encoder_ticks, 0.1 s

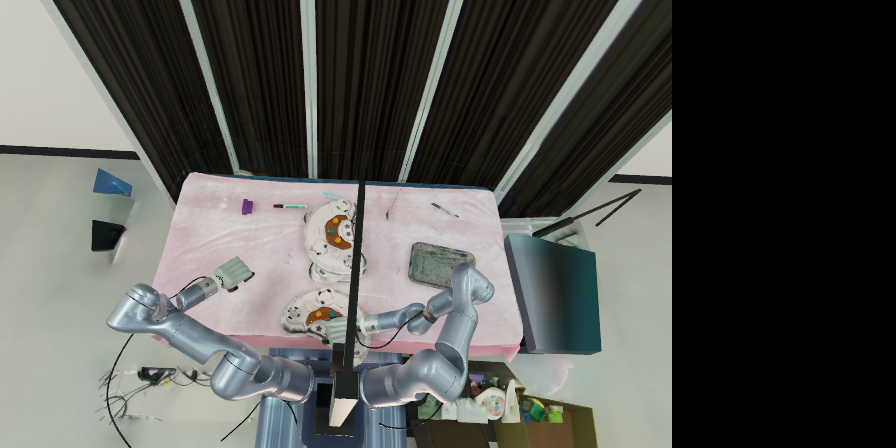R joints 64 -80 -1 -110 -101 26 -57, 196 -3 86, 9 -2 -100, -41 91 -5, 87, tips -26 72 137, -36 149 140, -40 79 98, -50 82 79, -68 78 74. L joints -34 -49 9 -93 109 56 0, 326 337 154, 0 0 -100, 70 -71 0, 26, tips -10 92 115, 6 118 139, 15 78 86, 28 81 72, 46 79 68. Camera -146 24 1382, 51 0 -86, 4 -100 3
2775,1143,2039,796,896,2346,1400,87,-26,72,137,-36,149,140,-40,79,98,-50,82,79,-68,78,74,1663,1489,2151,994,3283,2685,2047,26,-10,92,115,6,118,139,15,78,86,28,81,72,46,79,68

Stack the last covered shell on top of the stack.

2853,1151,1996,829,789,2384,1462,103,-27,68,139,-35,153,139,-40,79,98,-51,82,79,-68,78,74,1663,1489,2151,994,3283,2685,2047,30,-10,92,115,6,118,139,15,78,86,28,81,72,46,79,68
